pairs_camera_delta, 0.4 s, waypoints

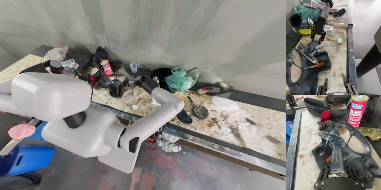R -202 -109 881, -69 -1 72, 52 -70 50, 39. L -445 -87 791, 72 45 53, -14 84 -52, 46. Camera 850, 0 -53 -85

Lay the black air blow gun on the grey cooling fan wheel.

R: position x=+216 y=+2 z=+1 rotation rx=-0.6 ry=+8.9 rz=+16.7 grip=-39 | L: position x=+0 y=+0 z=+0 grip=+1
